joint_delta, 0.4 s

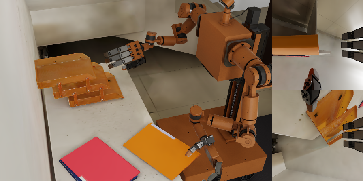R joints 101 -55 -95 -98 -45 -34 33, 570 -344 120, 60 -44 -67, -71 10 -70, 114, tips -129 -30 147, -227 -162 111, -203 -195 108, -176 -221 96. L joints -91 -74 -55 100 67 -126 10, 424 526 31, 99 -13 -10, -1 56 -83, 115, tips -132 41 142, -207 170 109, -183 201 108, -152 224 97. Torso joints 473. Base. Head 0 42. Camera 1032 1540 1374, -23 -76 -61, -96 29 0

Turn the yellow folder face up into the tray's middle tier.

Rt500500500i500500500m500500500r501500500 L536347443573404521375499t500499500i500500500m500500500r500500500 B500500500 E500499
